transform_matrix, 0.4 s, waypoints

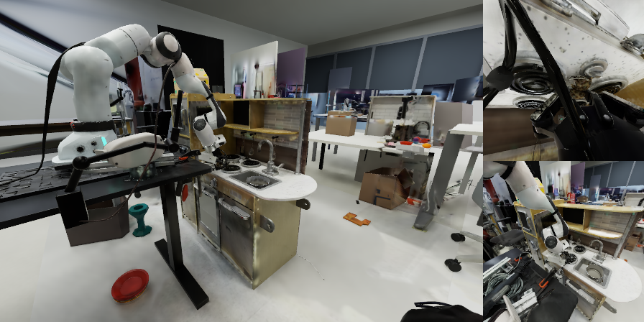R 603 55 27, 54 30 -79, -41 91 7, 38. Camera -49 -955 404, 60 74 -29, 78 -63 0
matrix: -0.737 -0.409 0.538 0.603 -0.285 0.910 0.301 0.055 -0.612 0.068 -0.788 0.027; gripper: 0.038

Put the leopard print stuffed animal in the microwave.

matrix: -0.669 -0.433 0.604 0.598 -0.280 0.900 0.335 0.026 -0.689 0.055 -0.723 0.171; gripper: 0.000
